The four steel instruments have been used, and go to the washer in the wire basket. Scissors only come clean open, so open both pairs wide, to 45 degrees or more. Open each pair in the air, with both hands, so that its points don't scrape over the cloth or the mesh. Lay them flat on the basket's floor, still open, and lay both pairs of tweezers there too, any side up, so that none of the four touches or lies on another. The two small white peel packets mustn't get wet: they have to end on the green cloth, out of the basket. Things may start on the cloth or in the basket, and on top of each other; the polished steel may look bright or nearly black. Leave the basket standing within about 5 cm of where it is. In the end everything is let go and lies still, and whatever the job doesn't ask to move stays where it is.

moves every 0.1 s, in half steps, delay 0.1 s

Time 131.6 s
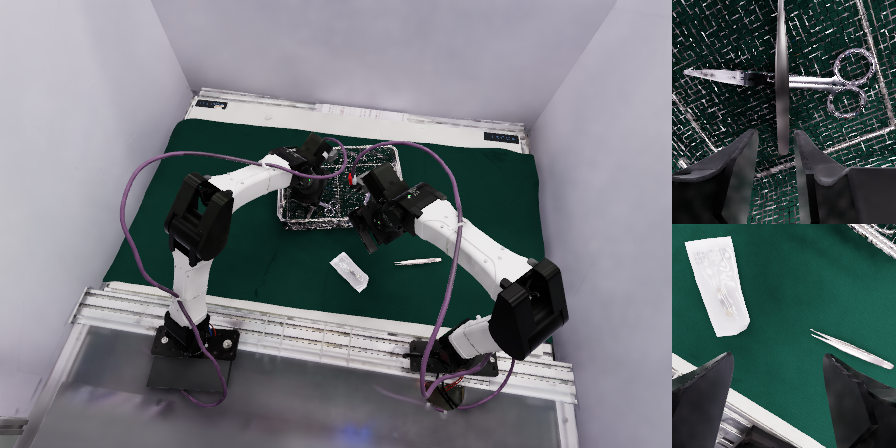C561 R523701345477591534581498559062 L480724387510591540593506464027

L509518507
L505516509
L505514509
L505514509
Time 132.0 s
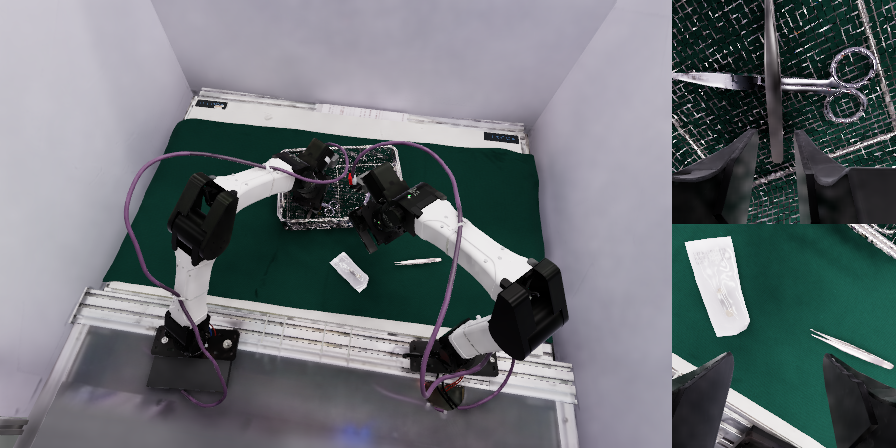C561 R523701345477591534581498559062 L481727387510591539593506463027

L503516510
L503512510
L503506510
L503502510
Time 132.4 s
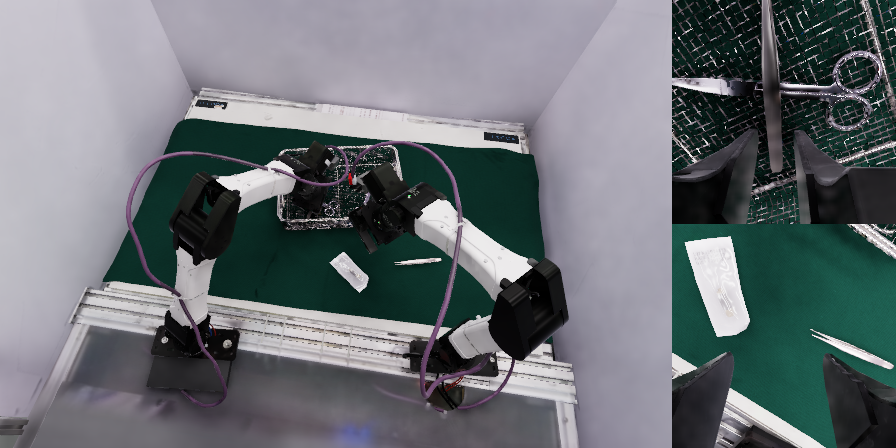C561 R523701345477591534581498559062 L481729387510591539593506463027

L503500510
L503500510
L503500510
L503500510
L501500506
hold
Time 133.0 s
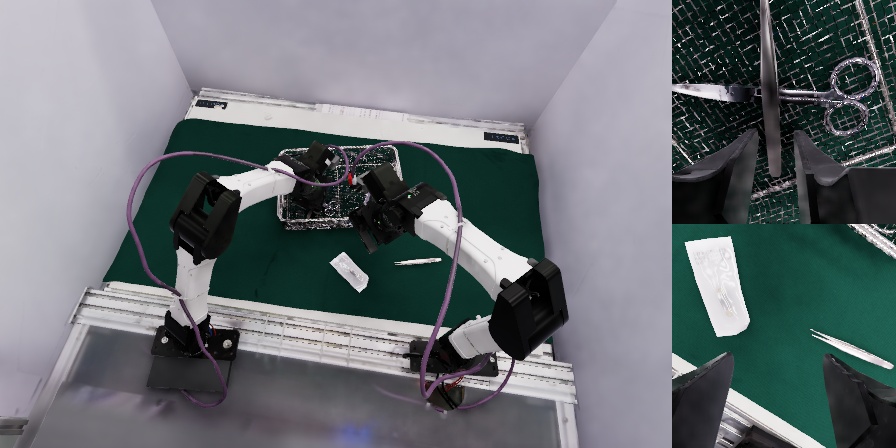C561 R523701345477591534581498559062 L481729388511591541593505463027

hold
hold
L498502498
L498504498
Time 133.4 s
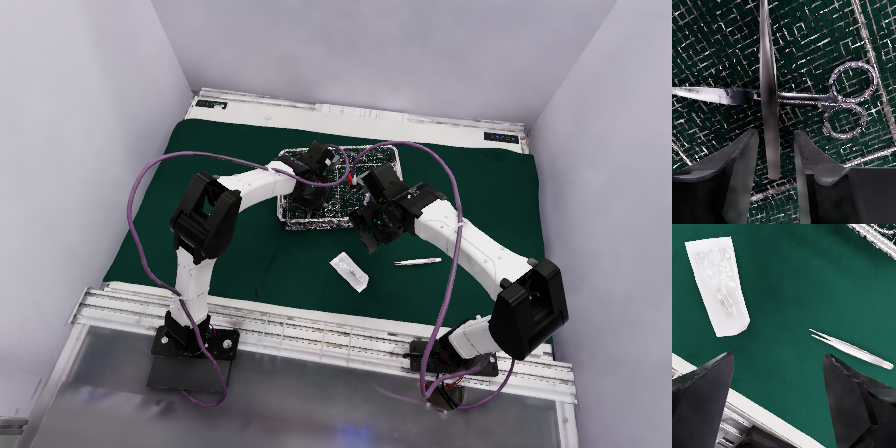C561 R523701345477591534581498559062 L482729388511591541593505463027

L498504498
L498504498
L498504498
L498504498
L498504498
L498504498
L498504498
L498504498
L498504498
L498504498
L500504498
L500504498
L500504498
L498504498498500500473
L498504498498500500473
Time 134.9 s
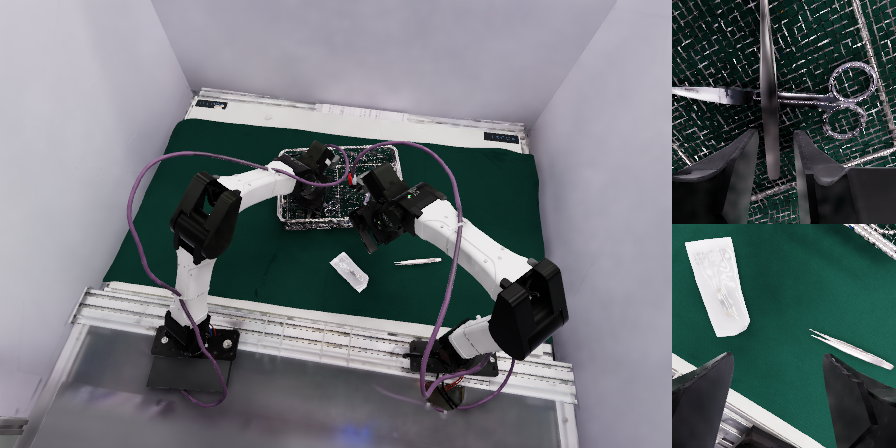C561 R523701345477591534581498559062 L482729388511591541593505464021

L494504499498500502484
L492504499499500504492
L492504499499500504492
L492504499499500504492
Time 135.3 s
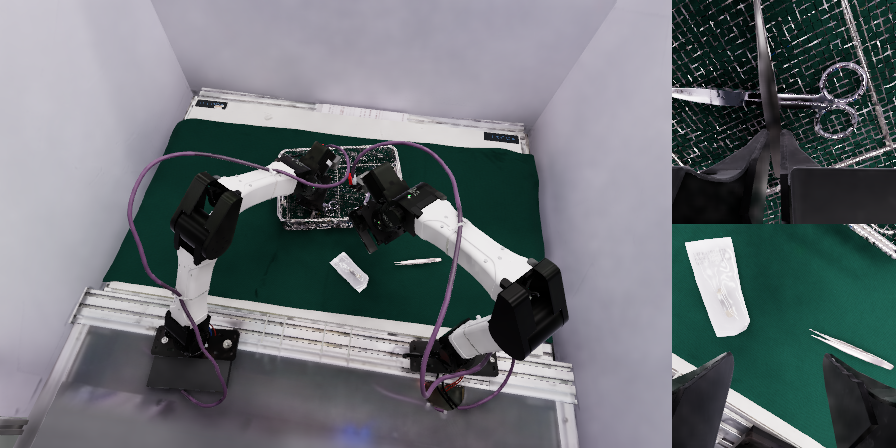C561 R523701345477591534581498559062 L483729388512590541593504463008

L492490501
L494476501
L494458501
L494440501
L497414505
L506392513506500497492
L509374517507500495492
